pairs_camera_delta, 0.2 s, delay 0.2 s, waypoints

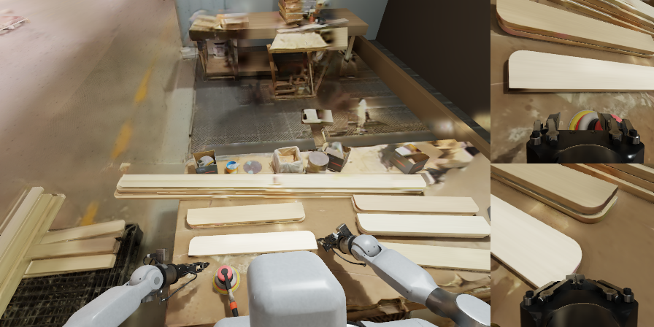R 348 375 1236, -38 19 91, 78 -46 42, 0. L -179 425 1067, 47 16 87, 87 -24 -43, 57. Camera 1164, -2 -71 -71

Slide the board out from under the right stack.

R: position x=-28 y=+2 z=-2 rotation rx=+0.2 ry=-0.4 rz=+0.3 | L: position x=-26 y=-3 z=+9 rotation rx=+1.1 ry=+2.2 rz=-8.1 grip=-1
